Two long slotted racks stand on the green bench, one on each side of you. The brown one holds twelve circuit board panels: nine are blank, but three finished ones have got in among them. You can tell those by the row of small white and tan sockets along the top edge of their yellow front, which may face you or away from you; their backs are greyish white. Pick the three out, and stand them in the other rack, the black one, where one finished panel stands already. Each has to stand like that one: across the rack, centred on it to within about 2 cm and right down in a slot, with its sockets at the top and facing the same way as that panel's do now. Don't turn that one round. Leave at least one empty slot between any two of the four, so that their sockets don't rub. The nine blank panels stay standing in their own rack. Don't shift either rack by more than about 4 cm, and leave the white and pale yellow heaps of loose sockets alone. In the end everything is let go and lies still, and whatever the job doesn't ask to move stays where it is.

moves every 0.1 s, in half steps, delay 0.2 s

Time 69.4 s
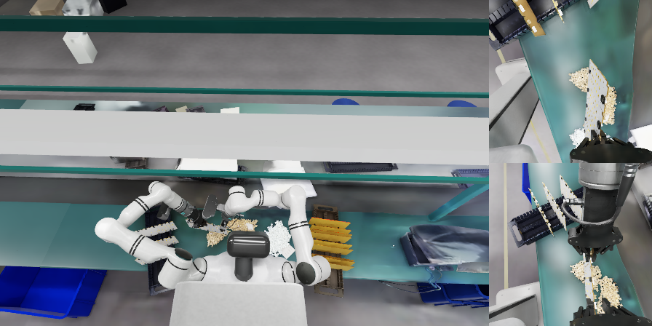C556 R470772349476597504520501598022e540708352 L448779353544590492520499598006e381701317

R571494502500498500500 L453502495498488500495
R557500501 L463504496498490502495
R555498502 L458504499498490500495
R564498498502498500500 L447502498500488500495
R547498503 L461504495498490500495
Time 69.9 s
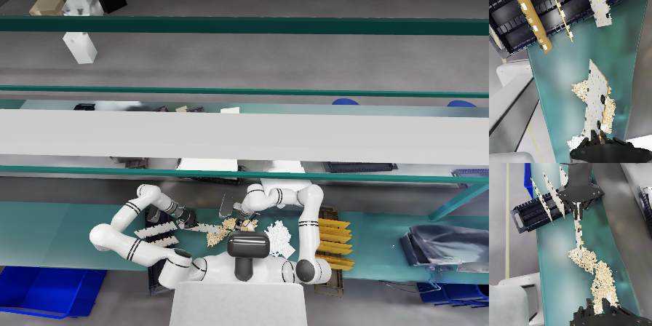C556 R486770349476597503518501598022e555708353 L438780353544590495513500599006e380698310

R543498503500498500500e538514498 L461502497498490500495
R554498500e552518494 L447502498500488500495
R566502500500498500500 L431504494498484500495
R563500501 L429504492498484500495
R559500501 L429506492498484500495
